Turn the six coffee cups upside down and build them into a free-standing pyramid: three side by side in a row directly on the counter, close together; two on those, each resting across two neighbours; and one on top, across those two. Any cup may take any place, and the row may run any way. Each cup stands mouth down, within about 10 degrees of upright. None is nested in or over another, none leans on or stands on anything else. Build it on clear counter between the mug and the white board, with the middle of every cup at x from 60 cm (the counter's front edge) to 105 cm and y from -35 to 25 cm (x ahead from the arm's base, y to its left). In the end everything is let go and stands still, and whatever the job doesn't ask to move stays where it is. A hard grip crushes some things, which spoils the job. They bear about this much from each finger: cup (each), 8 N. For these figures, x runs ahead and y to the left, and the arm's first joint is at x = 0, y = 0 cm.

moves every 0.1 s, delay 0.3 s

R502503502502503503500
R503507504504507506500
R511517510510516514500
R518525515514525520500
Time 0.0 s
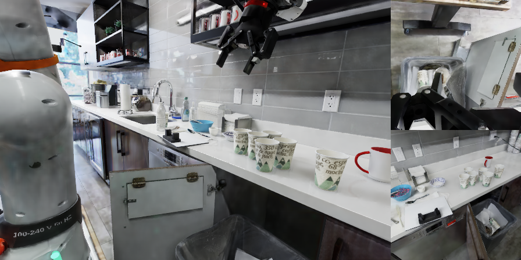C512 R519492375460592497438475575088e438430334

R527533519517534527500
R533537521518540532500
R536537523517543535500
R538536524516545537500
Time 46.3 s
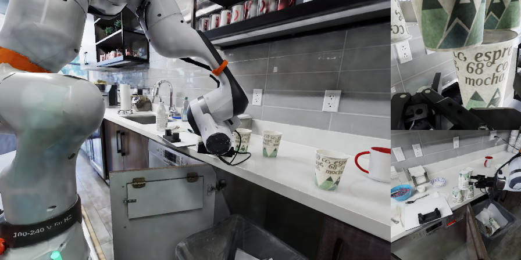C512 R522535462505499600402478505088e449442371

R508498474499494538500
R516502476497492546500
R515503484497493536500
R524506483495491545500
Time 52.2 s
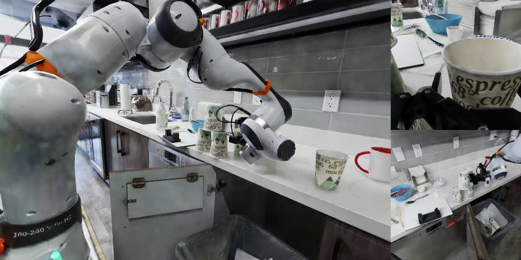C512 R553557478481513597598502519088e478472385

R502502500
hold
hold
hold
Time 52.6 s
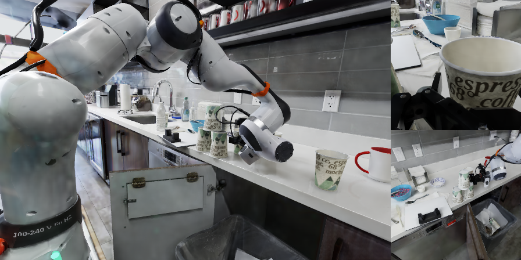C512 R553558479482512598598502518088e478472386

hold
hold
R498499500
R498499500
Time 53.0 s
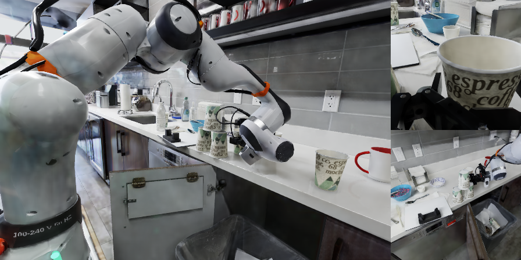C512 R553558479482513598598500518088e478473386

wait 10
R499499499500500500487
R499498499500500500487
R499498499500500500491
hold
hold
hold
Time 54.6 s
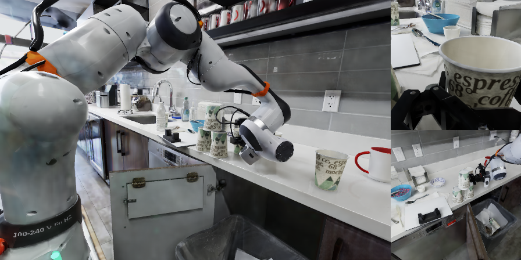C512 R553558479482512598598500518075e477473386

R498494495
R497490490500499500500
R496481481501500497500
R495473474501501493500
R495466465504502480500
R494461459507504468500
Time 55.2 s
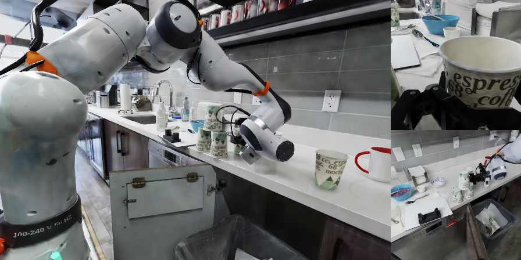C512 R554557478482512598598500518075e477471385

R491465454509504451500
R490472454509505443500
R490481465507504453500
R491490469506506451500
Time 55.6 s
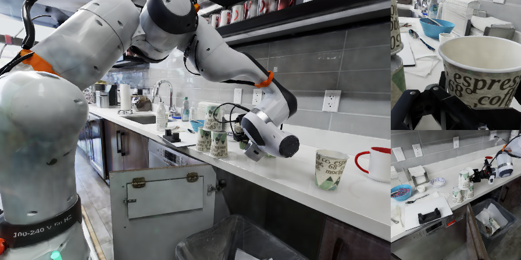C512 R555548469487509599596477515075e475464382

R493496480505505463500
R494500478505506455500e494489491
R496500484503505464500e496492492
R498502482503507455500
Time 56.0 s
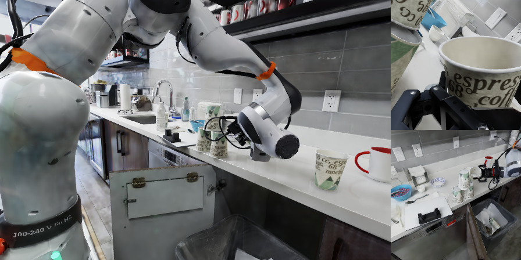C512 R554543458495506600573432508075e471457377

R500500486502506464500
R500502484502508456500
R500502488501507465500
R499503491499508455500
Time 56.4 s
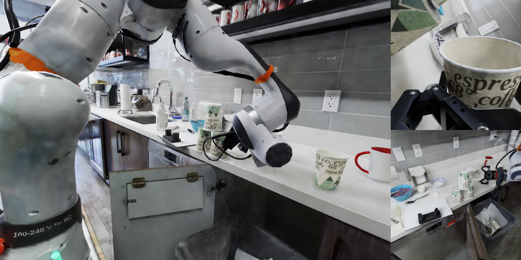C512 R553544453502503600541409502075e470455376

R499502495499507465500
R499503497498508455500
R499502498498507465500
R500504497496509452500
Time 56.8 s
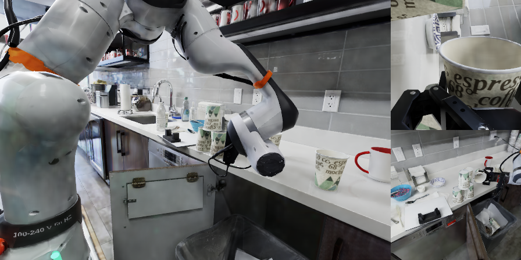C512 R553545449509499600502400499075e469454376

R501507496494511445500
R501507497494509453500
R500510497491510447500e498508512
R500511498489512439500e498511514
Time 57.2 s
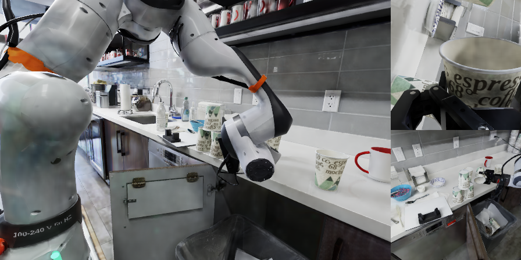C512 R553545447517494598454411503075e468455377

R496515501487513434500
R490521505486513433500
R482527510488510447500
R478530514490506460500
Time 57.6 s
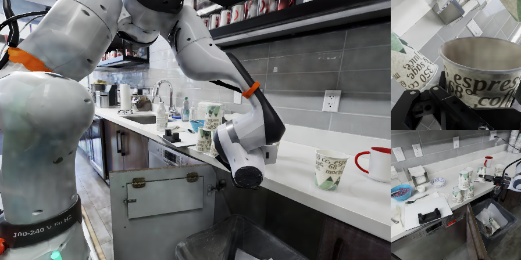C512 R553547446523491597420442514075e466456380

R481526514493503476500
R485522512495502486500
R492514508498501493500
R496509506499501496500
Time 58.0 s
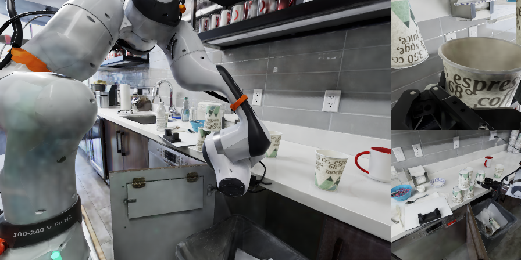C512 R548553448527488595404490526075e465460385

R499505504
R500505504
R500504504
R500504504
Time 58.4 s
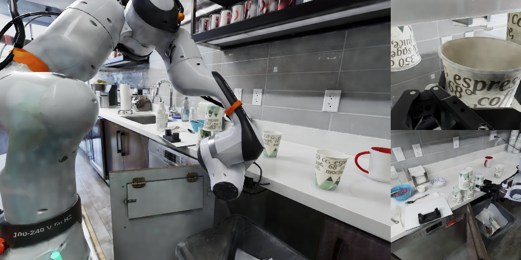C512 R545556449527488595404498527075e463462388

R500505504
R501504503
R501503502
R502501501
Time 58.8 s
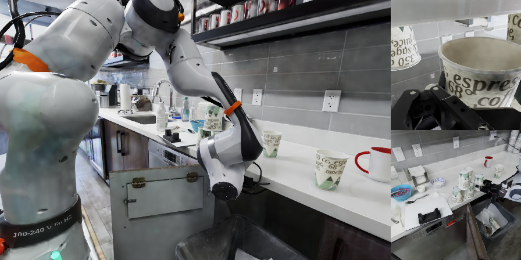C512 R545556450528488595404499528075e463462389

R503500501
R503499501
R503499501
R502500500
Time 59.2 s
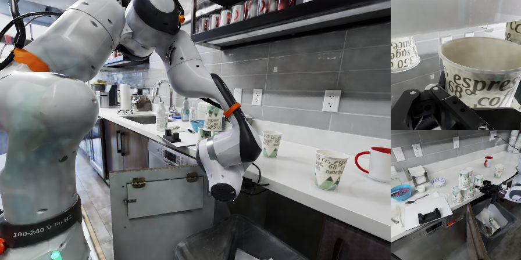C512 R544557450528488595404500528075e463463389

hold
hold
hold
hold
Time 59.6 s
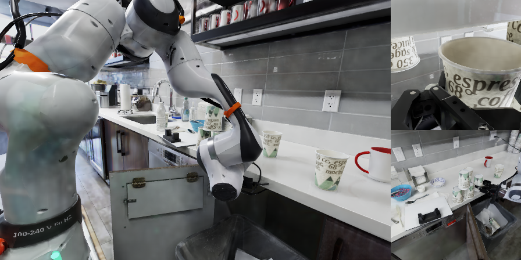C512 R545557451528488595404500528075e463463389

hold
hold
hold
R500503500
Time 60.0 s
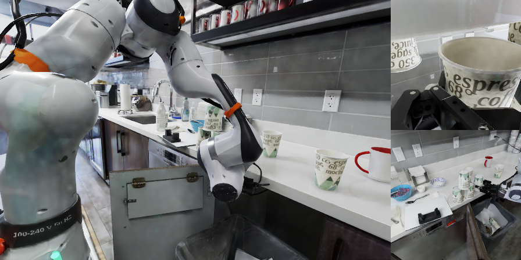C512 R545557450528488595404500528075e464463389

R501507500
R502512501
R502516502
R502516502
R502516502
R503513502
R503510501
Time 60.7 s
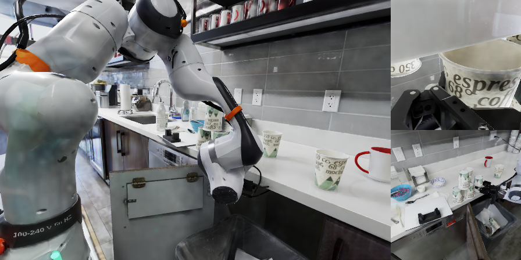C512 R545561450528488595404499528075e465465390

R503506501
R502503500
R502500500500501499513
R501499500500501499513
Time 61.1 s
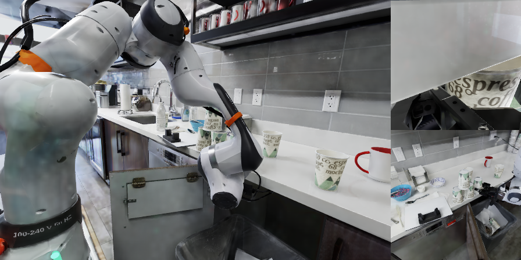C512 R545564451527488596404499527075e466468392

R501498500500501499510
hold
R498498497
R495498494500499500500
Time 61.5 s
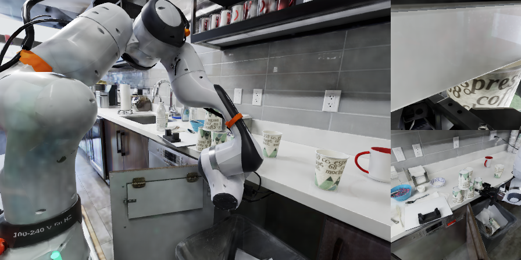C512 R545564451527488595404499527088e467469392

R491495486
R489492477
R486489467500499506500
R485485460501498512500e495478485
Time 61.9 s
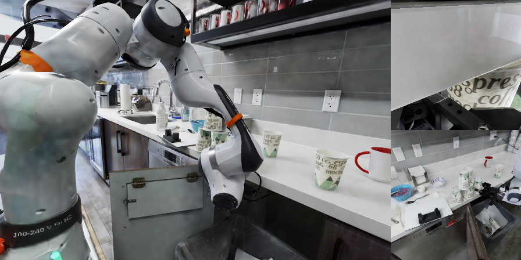C512 R545564451527488595404499528088e467469392

R486480458504496528500e497467474
R489476458507495542500
R497471463511494557500
R504467467513493567500
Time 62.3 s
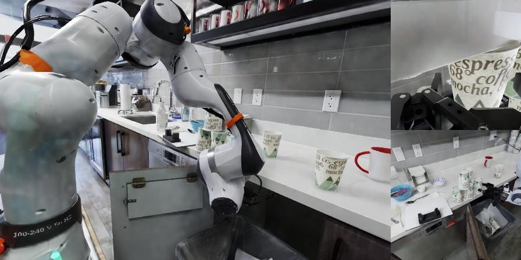C512 R544563442528489595404491527088e467466389

R514468479513494571500
R511474487509495555500
R515476495509495554500
R510484500506496541500
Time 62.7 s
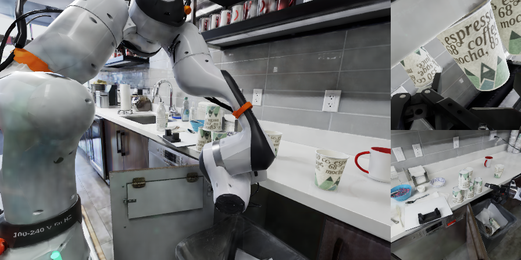C512 R546557434527492596419444518088e469460382

R518487503506496547500
R514491503504496537500
R522489505506496545500
R517492503504497537500
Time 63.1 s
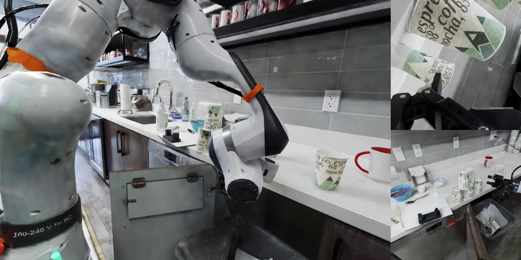C512 R552550432526495596461408506088e469453374

R524492505505497546500
R519495504503498538500
R525494506505498546500
R519495505503498538500
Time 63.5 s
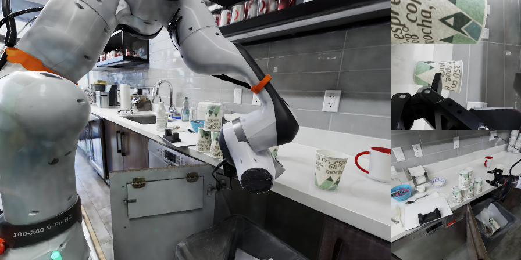C512 R557547433525498597493400500088e469452372

R524497507505499546500e508500489
R519500505503499537500
R524500507504500546500
R519501505503499537500
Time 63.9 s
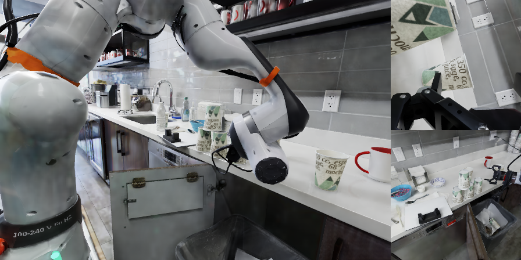C512 R564545435524501597532406493088e471452371

R523503509504500547500
R517506507502500538500
R521508510504501547500
R516508508502501537500
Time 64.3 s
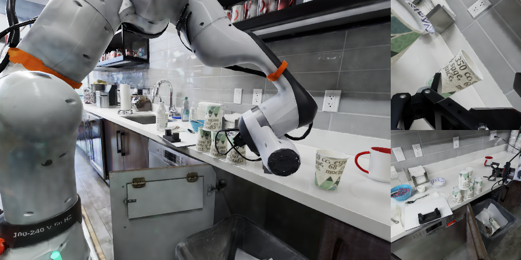C512 R571543437524503597565425487088e473453369

R517508510503502542500
R518509512504503547500
R515509513503503542500
R512509514502502534500
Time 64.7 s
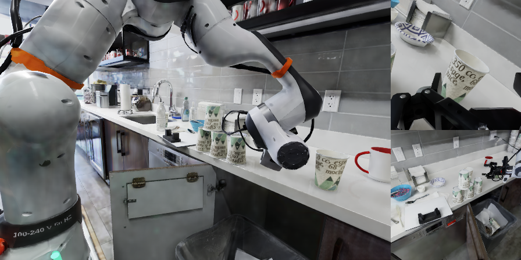C512 R577542440523506597590461481088e475455369

R508509511500501521500
R505509508499500513500
R503509504498500508500
R503508501497500506500
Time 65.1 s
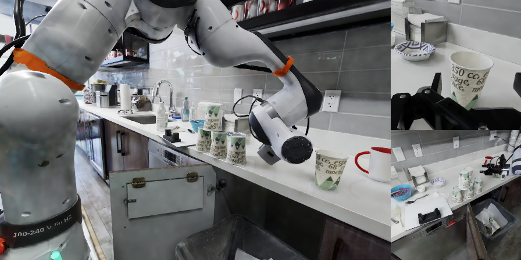C512 R580542444523508597597492477088e476456370

R503507499497500505500
R503506498497500504500
R503506498497500504500
R502506498497500504500
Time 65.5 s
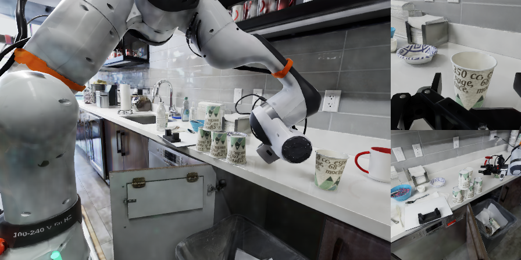C512 R580543446523509597597497477088e477457371

R501505499497500504500
R500504500498500502500
hold
hold
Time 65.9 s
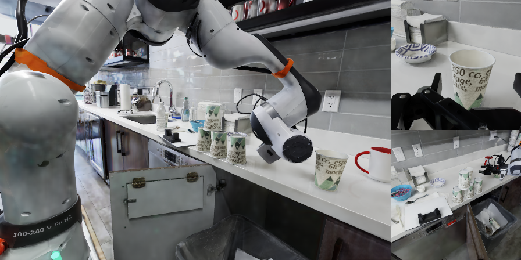C512 R581544446523510597597499477088e477457371

hold
hold
hold
R503504504
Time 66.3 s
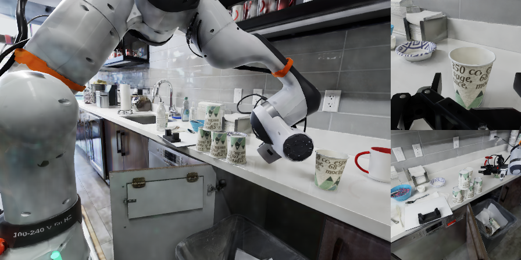C512 R581545446523512597597500477088e477457371

R506509508500502500500
R509518518500504500500
R512524526500505500500
R514527534501505500500
R515528539501505499500
R516525541501504499500
R517522542500504499500
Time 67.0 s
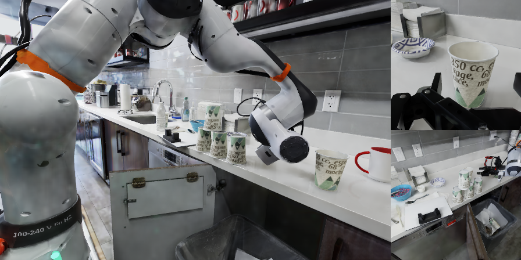C512 R582549450524513596597501475088e478460373

R516516540500504498500
R516511537501504498500
R514506531501503498500
R512502525501502498500
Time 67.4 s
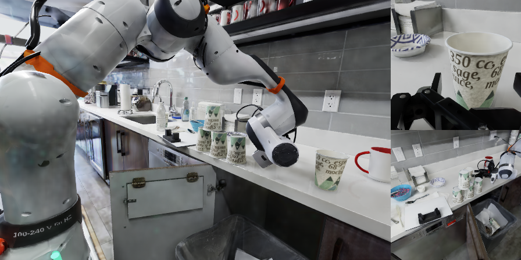C512 R585557463527514595596502473088e481468378

R510500517
R508498512
R506498508
R504498506
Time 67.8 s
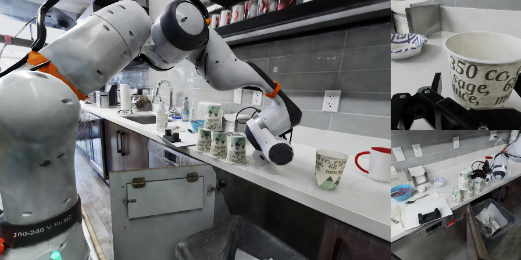C512 R587559470527514595596501472088e482473381

R503499504
R503500504
R503500504
R502500504
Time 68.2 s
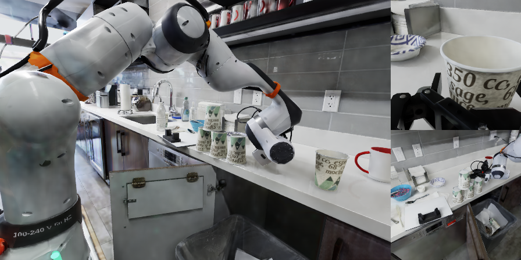C512 R588558471527513595596500473088e482474382

R501500503
hold
hold
R502500498
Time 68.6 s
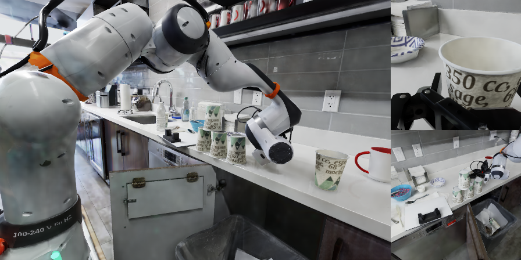C512 R588558472528513595596501471088e482474382

R502500498
hold
hold
hold
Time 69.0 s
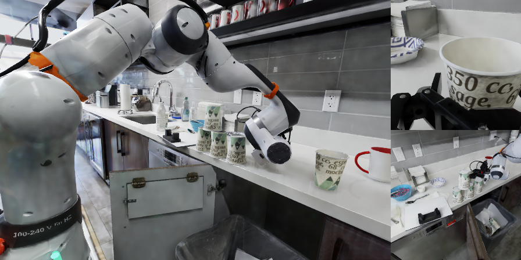C512 R588558473529512595596501470088e482474383

hold
R499499500500500499487
R499499500500500499487
R500498500500500500490
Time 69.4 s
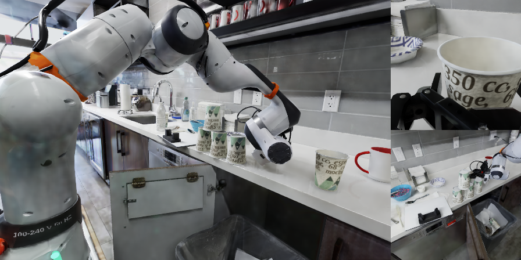C512 R589558472529513595595501470088e482474383

R499499499
hold
hold
R498493498500499497500
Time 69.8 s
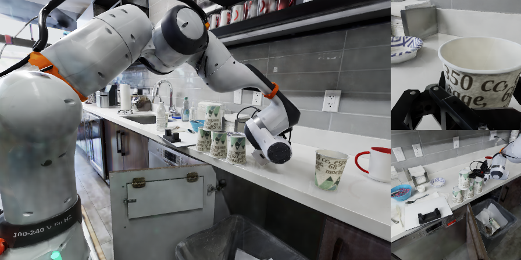C512 R589558472529512595596500470075e481474383

R496487497499498494500
R491472494496496481500
R486458492494494469500
R476445486491493452500
R467438480488493441500
